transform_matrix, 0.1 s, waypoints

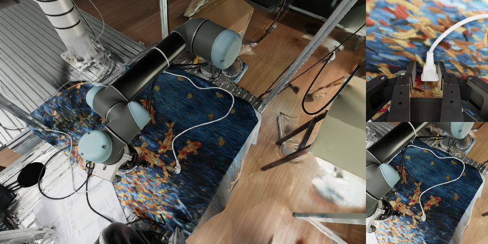R 730 63 17, -16 -6 -99, 37 -93 0, 33. Camera 775 330 761, -41 -28 -87, -62 79 4
matrix: 0.914 0.373 -0.157 0.730 0.368 -0.928 -0.062 0.063 -0.169 -0.002 -0.986 0.017; gripper: 0.033

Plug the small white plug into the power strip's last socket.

matrix: 0.914 0.373 -0.161 0.729 0.367 -0.928 -0.066 0.062 -0.174 0.001 -0.985 0.016; gripper: 0.000
